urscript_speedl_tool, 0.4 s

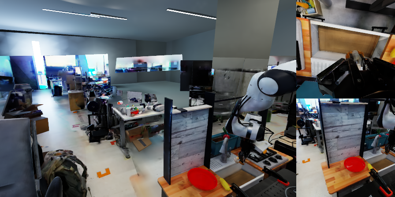R 637 636 837, -4 100 6, -82 0 -57, 21. Camera 841, 0 23 97, 100 0 0

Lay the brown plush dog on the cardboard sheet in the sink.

speedl(in_tool([0.004, 0.001, 0.176, 0.00, 0.00, 0.00]), a=5)
rq_move(253)
